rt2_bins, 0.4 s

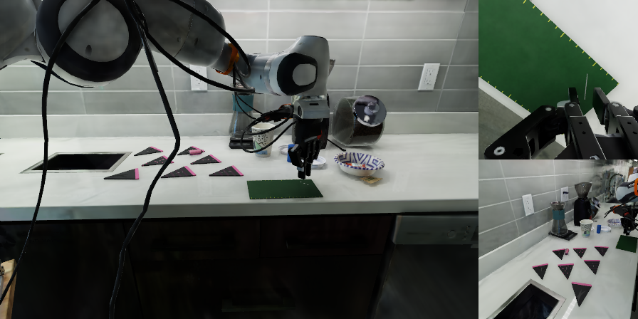R 793 7 41, 1 -4 -100, 99 15 1, 22. Camera 261 -426 351, 53 76 -38, 82 -58 0

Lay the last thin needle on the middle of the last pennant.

0 130 126 120 127 127 125 192
